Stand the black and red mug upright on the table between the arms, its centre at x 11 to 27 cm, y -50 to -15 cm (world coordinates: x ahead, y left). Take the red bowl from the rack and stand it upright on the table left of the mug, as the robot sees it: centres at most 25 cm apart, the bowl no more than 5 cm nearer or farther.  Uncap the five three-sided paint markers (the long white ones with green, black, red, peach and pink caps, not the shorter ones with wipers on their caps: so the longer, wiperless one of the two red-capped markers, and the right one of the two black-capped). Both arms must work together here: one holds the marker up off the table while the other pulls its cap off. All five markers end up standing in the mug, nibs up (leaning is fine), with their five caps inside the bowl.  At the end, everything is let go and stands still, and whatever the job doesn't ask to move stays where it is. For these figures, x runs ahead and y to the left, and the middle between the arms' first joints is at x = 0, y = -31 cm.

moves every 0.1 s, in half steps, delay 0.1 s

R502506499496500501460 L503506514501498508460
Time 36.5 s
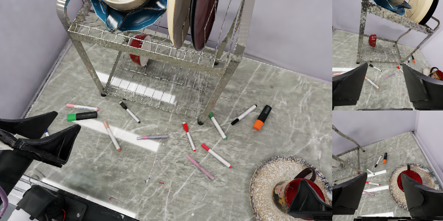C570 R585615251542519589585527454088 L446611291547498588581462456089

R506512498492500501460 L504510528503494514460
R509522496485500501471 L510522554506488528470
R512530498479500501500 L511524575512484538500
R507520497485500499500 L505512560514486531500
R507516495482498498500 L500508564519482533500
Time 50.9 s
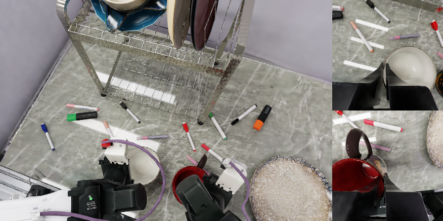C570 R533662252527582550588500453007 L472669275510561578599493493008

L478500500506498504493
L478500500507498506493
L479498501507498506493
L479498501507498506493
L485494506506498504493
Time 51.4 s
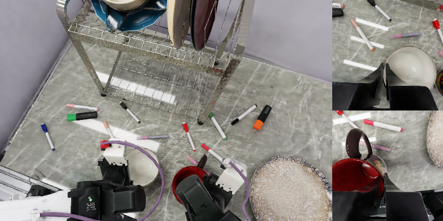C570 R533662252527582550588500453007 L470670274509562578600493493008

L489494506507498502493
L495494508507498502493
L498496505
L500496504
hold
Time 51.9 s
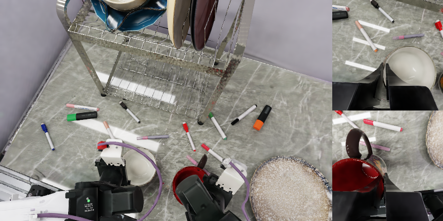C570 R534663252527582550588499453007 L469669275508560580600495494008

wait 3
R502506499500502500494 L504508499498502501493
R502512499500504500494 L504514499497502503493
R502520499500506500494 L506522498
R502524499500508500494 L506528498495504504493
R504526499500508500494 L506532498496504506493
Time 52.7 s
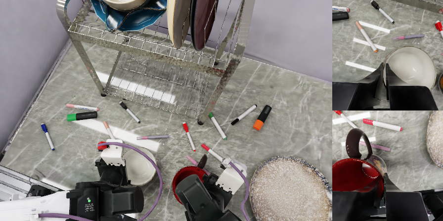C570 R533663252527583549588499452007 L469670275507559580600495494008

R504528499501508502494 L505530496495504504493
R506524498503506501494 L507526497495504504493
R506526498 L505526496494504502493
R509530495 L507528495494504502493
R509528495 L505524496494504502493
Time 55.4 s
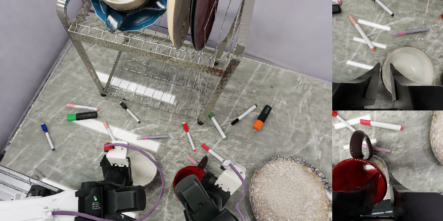C570 R534668253529582550586501449028 L469676275508561578600497492027

R498486488 L498466501
R493466486 L499444509501496502500
R490450485 L502422516499492498500
R487438482 L492434541494478496500
R487434477 L478458562489466498500
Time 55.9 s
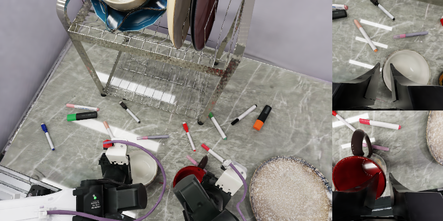C570 R533664252530583548586499449028 L469670276505562579600498495027

R493444477 L462488574484458502500
R498454477 L459504573480458503500
R502472482 L477508547481472501500
R503480486 L478506544482472496500
R503486490 L478504544483472494500
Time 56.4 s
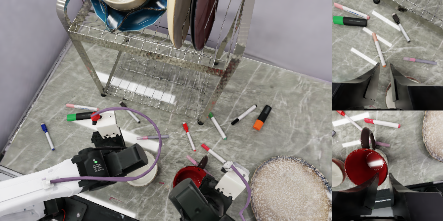C570 R532657249529583547586499449028 L461669291483567572597501523027

R500486494 L479502546485472493500
R499484496 L478502543487474494500
R497484499 L484502532489480493500
R497486499 L487500528489484493500
R500490500 L490500525491486493500
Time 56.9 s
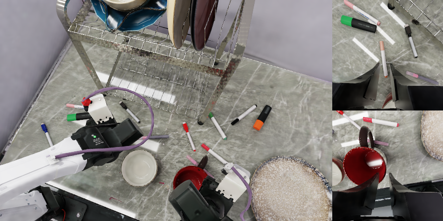C570 R532656248529583547586499449028 L455671299470573562591502541027

L495498521491488493500
L499496515493492494500
L504494509496496495500
L504494509496496495500
L502494510496496495500
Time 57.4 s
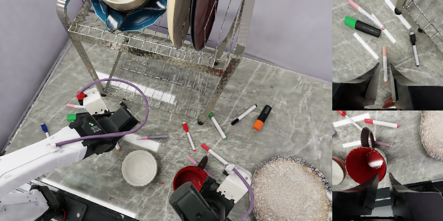C570 R532655248529583548586500449028 L452671303467575557588502548027

L499494515496494495500
L497494516496492495500
L504494511496496495500
L507494506498498494500
L510492503
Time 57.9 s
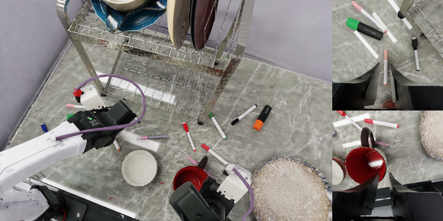C570 R532655248529583548586500449028 L450672305464576554585503552027

L511492502
L510492503
L510492503
L510492503
L507492502
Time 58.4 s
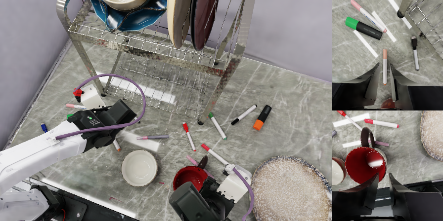C570 R532655248529583548586500449028 L451672305465577554585502552027

L503496501
hold
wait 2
L496508501
L493516505
L486534509
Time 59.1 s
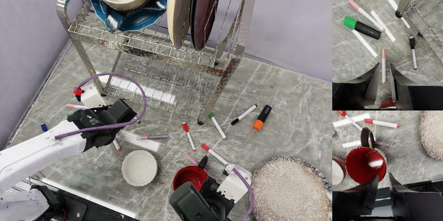C570 R532655248529583548586500449028 L451671305466577554585501552027

L483548511499504503500
L484552508497506503500
L488550507497508503500
L495544508499508503500
L494542507499506503500
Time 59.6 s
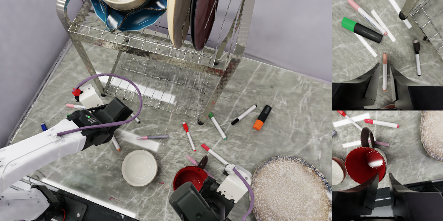C570 R532655248529583548586500449028 L449676307466578553585501553027

L493540505499506503500
L493538503499506503500
L493536503499506503500
L494536502499506503500
L494536500499506503500
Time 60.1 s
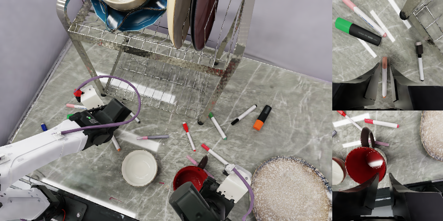C570 R532655248529583548586500449028 L448681309467577554585500553027

L495530498497504503500
L494524496497504503500
L497520497497504503500
L497516497
L496516495499504503500
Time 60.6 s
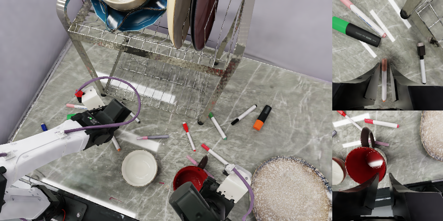C570 R532655248529583548586500449028 L448683309467578554585500552027

L496516495498504505500
L493514494498504505500
L496510495
L497504497
L497502497
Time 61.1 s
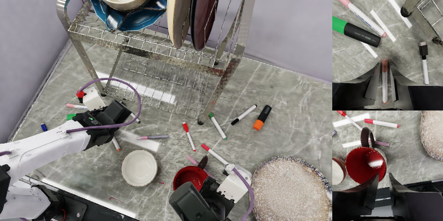C570 R532655248529583548586500449028 L447684309467578554586501551027

L497504497
L497502497
L497504497
R500500500500500500510 L496504495500500500473
R500500500500500500510 L496502495500500500473
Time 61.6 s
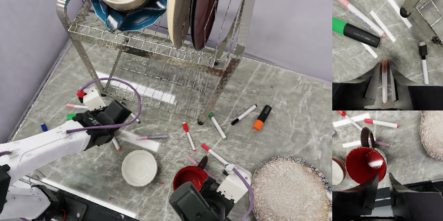C570 R532655248529583548586500449029 L448684309467577554586501551022

R500500500500500500508 L495502493498500501483
L492504490497500503490
L492502490497500503490
L492502490497500503490
R496494501500496504500 L492488490
R493486503497494510500 L492472490
R485470506497486520500 L496444489496500501490
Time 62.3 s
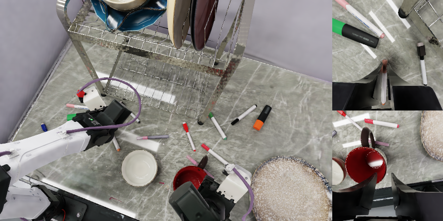C570 R532655248529583548586500449038 L448684310468577555586500551011

R475454507494478530500 L500416489499500498490
R467440510495472538500 L520400486506504481490
R460432508495468544500 L538398481511508466490
R458436503493464545500 L551412466511514455490
R456440502493462545500 L558426457511516449490
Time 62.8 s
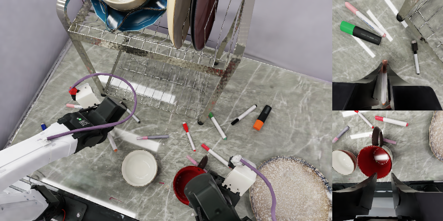C570 R529648251511588547589512456038 L449673308474578557587493549011

R455444500493462545500 L562440449508518448490
R452442499493460545500 L564446448509518443490
R452444497494460547500 L571440456512516440490
R452444497494460547500 L574436459513516437490
R453452494492460546500 L577432460512516436490
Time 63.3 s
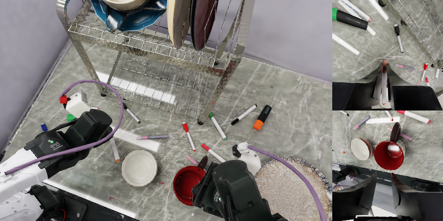C570 R525639253483588544589533469038 L457663299503578563586466538011

R453454494489458545500 L577430460511516434490
R452456492490458547500 L578428458513516433490
R452454490492458548500 L578424458513518433490
R453454488492460548500 L579422460513518431490
R453452488493460550500 L577418460513518431490
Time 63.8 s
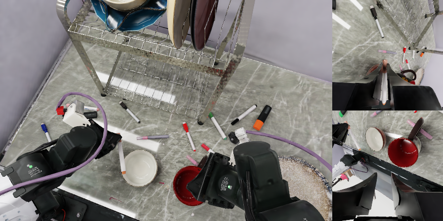C570 R520633255456583534583552480038 L467655290533567566574438526011

R453450490493460550500 L579414460513518431490
R455452489494460552500 L578410458514518429490
R455452487494460552500 L578406458514518429490
R456452486494460553500 L574402459513518427490
R456452486494462553500 L574396457515518426490
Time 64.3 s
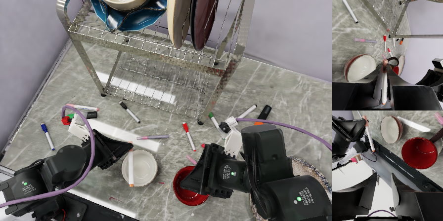C570 R514629257434572520572569490038 L478648282559548565553416514011

R459452488495462555500 L572390458514518424490
R461452487495464555500 L567386458514518424490
R463452488496466553500 L561386462515514426490
R469454486498472546500 L547396472512510436490
R473456485498476541500 L538404475511508443490
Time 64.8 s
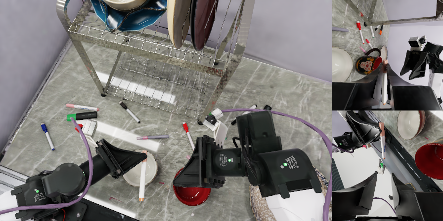C570 R509627258417556504556583497038 L489639274577523559526403503011

R477456485500480539500 L530406482508506448490
R480458486498482535500 L526412484508506452490
R482462487497482533500 L522422483507506457490
R484464487499484530500 L515430484505506462490
R486464486498488529500 L510436486504504466490
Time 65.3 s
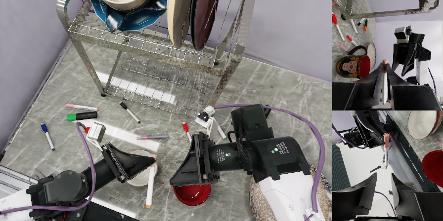C570 R507625258411546496546589500038 L495633271582506556508400498011

R486464486497488527500 L510438486503504469490
R487462488497488527500 L511442485503504469490
R486464490495488527500 L511446485504506471490
R488466490497490525500 L508450486503504473490
R489466487498494522500 L502450489502504476490
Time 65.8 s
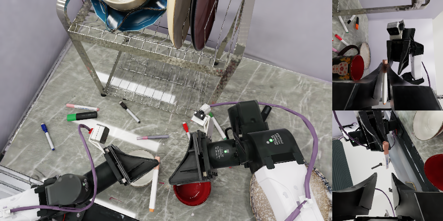C570 R506625259409540491540592501038 L497630270584497555500400496011

R491466488500496522500 L500452489500504478490
R491464488499496520500 L499460492499504481490
R494466489499496520500 L499464492498502484490
R494466489499496520500 L499466492499502485490
R494470489498496518500 L500472494500502487490
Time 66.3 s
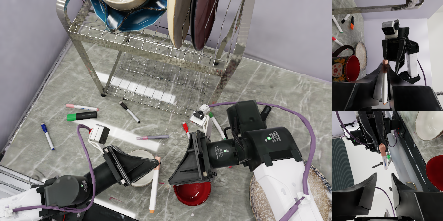C570 R505624258408537490537593501038 L497627269584493554494400495011

R493474492499498513500 L500476496501502491490
R496480495499498509500 L499482498500500494490
R497488499 L500488500
R500492500 L500492500
L500492500
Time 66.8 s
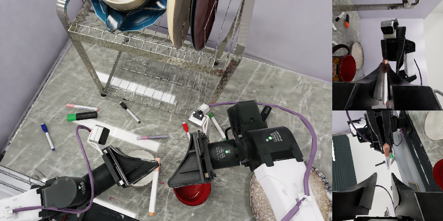C570 R505620257406531489531595501038 L497625268584490554490401496011

L500492500
R500504500 L503494501
R500504500 L503496501
R500504500
R501504502
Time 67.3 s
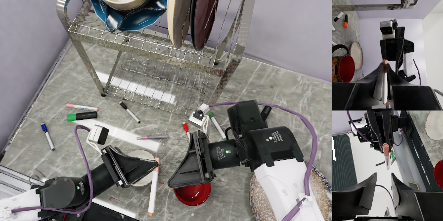C570 R505620257405530489531595501038 L497624268583489554489401496011

R501504502
R501504502 L502504499
R501504502 L502506499
R501504502 L500506500
R501504502
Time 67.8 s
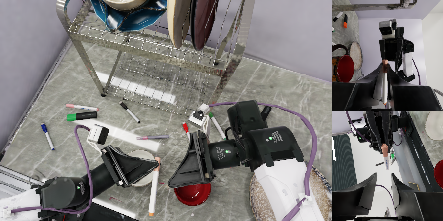C570 R505620257405530489531595501038 L497623268583489554489401496011

R500504500
R501504502
R501504502
R501504502
R487510500
R475516501
R463522499
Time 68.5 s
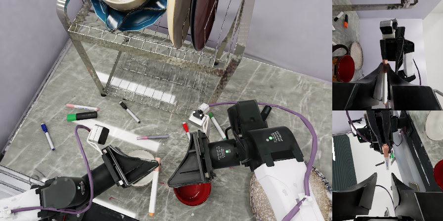C570 R504620258405531489531595502038 L497623268583489554490401496011

R459522492
R460514491
R468504495
R474500495506502500500
R481498494
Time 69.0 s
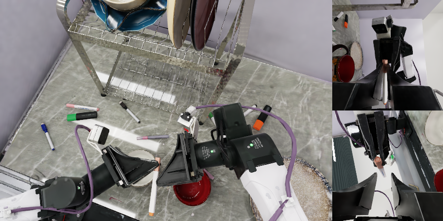C570 R498625258406531488531595500038 L497623268583489554490401496011

R482500492
R481500490
R478502487
R480502486
R485498489
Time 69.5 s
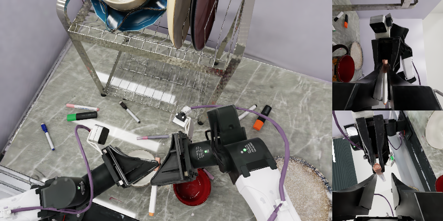C570 R495626258406531488532595500038 L497623268583489554490401496011

R492496490
R496494491
R498496488
R498496488
R498496488
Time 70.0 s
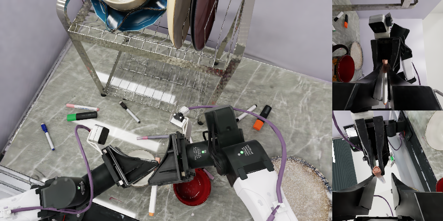C570 R494626258406531489532595500038 L497623268583489554490401496011

R497496493
hold
hold
R501504502
hold
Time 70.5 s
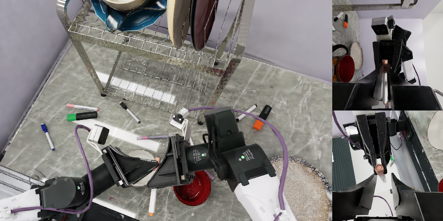C570 R493625257406532489532595502038 L497623268583489554490401496011

R500502500498500501462
R500502500498500501462
R500502500498500501476
R501504502498500501490
R501504502498500501490
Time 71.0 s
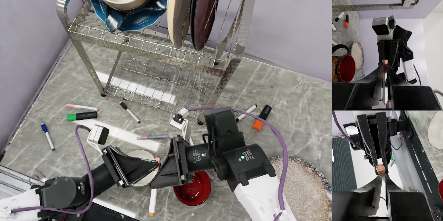C570 R493625257406531489531595501011 L497624268584490554491401496011

R501504502498500501490
R499500492494498500490 L496496512499494498490
R497498482490496502490 L489494523499488496490
R496496472484494504490 L485494533499482496490
R493494464480492503490 L481492541498476494490
R493490460478492504490 L478490549498472494490
R492488456476490505490 L474488555498468494490
R492486452474490505490 L471488560497466493490
R492486452476490505490 L471488560497466493490
R492486450474488505490 L469486565497462493490
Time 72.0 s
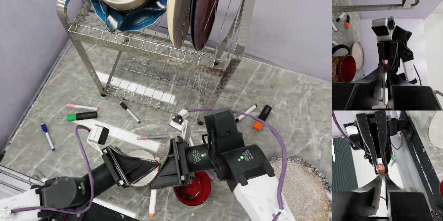C570 R493626255406530487531595499011 L497624270582490556491400496011

R496482461478492504490 L475488552498470494490
R499476468483494506490 L482494537499478496490
R498476473488494507490 L487496528499484498490
R498476477490494508490 L491496522499488498490
R499476481492496507490 L496498517497492499490
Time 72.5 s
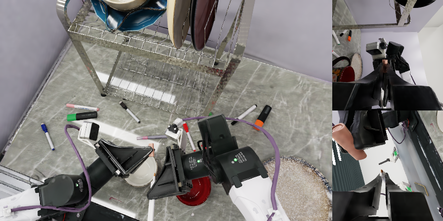C570 R492626250406530481532594491011 L493622277573488568488401495011

R500476483495496508490 L497500514498494501490
R499478485495496508490 L499500513
R499478485496496508490 L498500511
R500480487496496506490 L500502511
R500484489 L500500506
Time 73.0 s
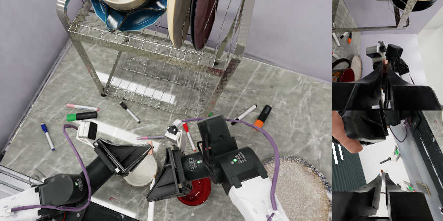C570 R492625249406527480530595489011 L492622278571488569488401495011

R500488494 L501500504
R500494500
R499496503
R500496504
R500496504
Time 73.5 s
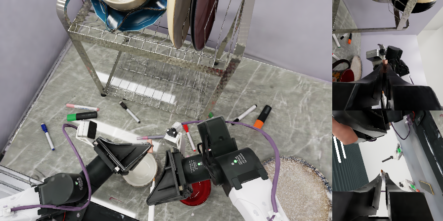C570 R492624248406526478529595486011 L492622279570488570488401495011

R500496504 L502504499
R500498504
hold
hold
hold
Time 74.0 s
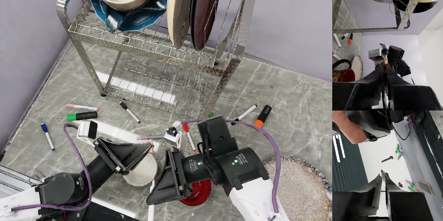C570 R492623248406526478529595488011 L493623279571489570489401495011

hold
R501504502509502496490 L499512498498500505490
R501506502514502493490 L499524496493500511490
R503510501529502485490 L495550493485502523490
R504518505541502478490 L492566490478504532490
R507524508549502471490 L489578487474504538490
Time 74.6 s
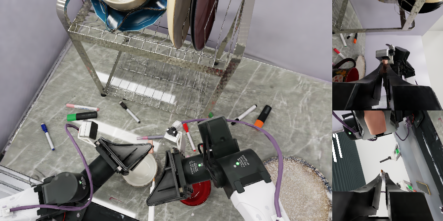C570 R492623247406528480530595494011 L492626279571496570495400499011

R511530513552502468490 L491586486471506543490
R515534516551504466490 L492596484469506548490
R519540521551504466490 L491600482468508551490
R522542524551504464490 L489594481468508551490
R526542529552504463490 L486590480467508549490
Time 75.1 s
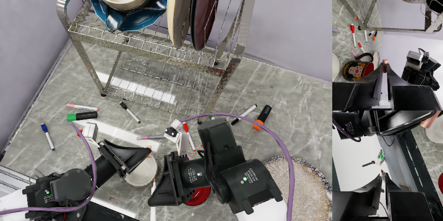C570 R493625248412546490543588521011 L491638278569523568518403515011

R527542533552504463490 L484588480465508549490
R531540537555504464490 L482588481466508551490
R533540541555506464490 L480584480464508552490
R537544546555506464490 L479578478466508551490
R537548548554506463490 L478572476465508549490
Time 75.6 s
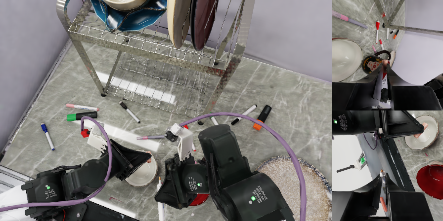C570 R497628251420560505556569545011 L490650276561553559544415530011

R540554549552508461490 L476568475465508549490
R543554552551508459490 L473562474465506549490
R546552555553510459490 L471558474465506549490
R550546558554510461490 L469552473465506549490
R550544560554510461490 L467550474465506549490
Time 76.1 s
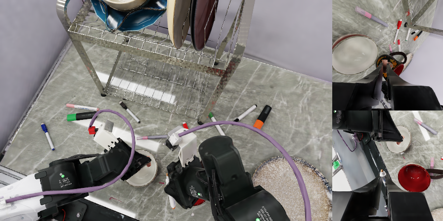C570 R503634255433570524566543561011 L489658274545577546565437542011

R553542561554512461490 L464544473465506549490
R553542561554512461490 L463540471463508550490
R549558552545512466490 L461536470464508552490
R544570543537512473490 L458532469464508552490
R538586533527512481490 L458540469469510548490
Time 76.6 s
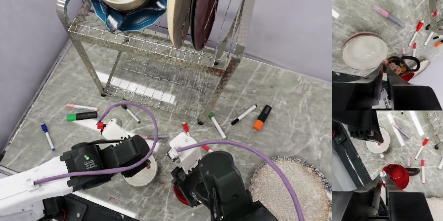C570 R510641260447573543572513568011 L488663272524592530578464551011

R529590526519510489490 L456546469473508542490
R520570525516510492490 L458542473478508532490
R516558526516510496490 L464546477483506523490
R514548527516510498490 L471544485489506515490
R515548522514508497490 L476548488492506512490
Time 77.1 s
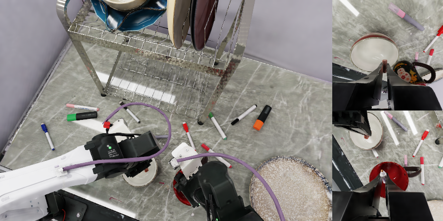C570 R514655259451574547573506568011 L485669270508598519583483552011

R516544520512510498490 L476552488493506511490
R517536522512510498490 L475552486493504511490
R517528522512510498490 L476540488493504509490
R516526520509510496490 L478536487495504508490
R516526520509510496490 L476534488495504508490
